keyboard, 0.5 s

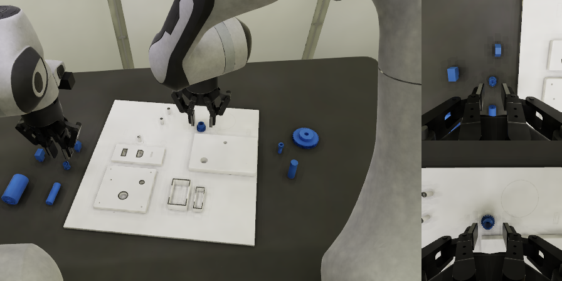R -22 656 668, 1 100 -1, 99 -1 -11, 36. L -330 640 557, 1 100 0, 99 -1 -11, 25. Camera 702, 0 74 67, 100 0 0

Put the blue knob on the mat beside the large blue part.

R> a1 f1
